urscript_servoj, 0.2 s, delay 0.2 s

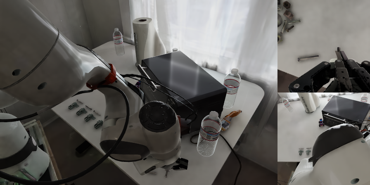R joints -87 27 44 -142 -13 164 104, 403 -272 51, 21 15 -97, 65 -76 2, 5. Camera 190 -541 647, 35 70 -62, 86 -51 -9
servoj([-1.5262, 0.4735, 0.7668, -2.4760, -0.2196, 2.8689, 1.8237])
rq_move(240)

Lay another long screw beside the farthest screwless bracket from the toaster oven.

servoj([-1.6041, 0.3505, 0.9347, -2.6262, -0.2141, 2.8416, 1.7203])
rq_move(255)
